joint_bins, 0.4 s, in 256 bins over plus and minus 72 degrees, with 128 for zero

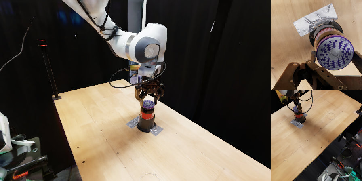R joints 5 32 4 -97 -2 129 112, 664 104 136, -1 0 -100, 98 -21 -1, 66. Camera 307 -316 487, 49 74 -46, 84 -54 4

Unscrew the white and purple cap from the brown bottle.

118 129 140 129 120 127 65 79
